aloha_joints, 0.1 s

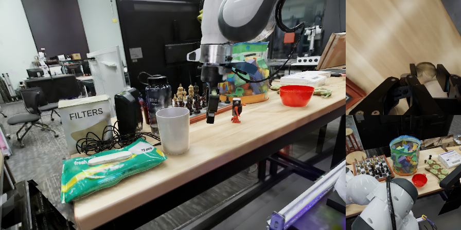R joints 17 -23 17 -157 12 141 -28, 335 219 81, 8 8 -99, -79 62 -1, 35. Camera -66 584 277, 82 -47 -31, -52 -85 -9
[0.294, -0.407, 0.297, -2.748, 0.216, 2.459, -0.490, 0.39]

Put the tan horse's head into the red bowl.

[0.286, -0.535, 0.238, -2.726, 0.209, 2.299, -0.535, 0.00]
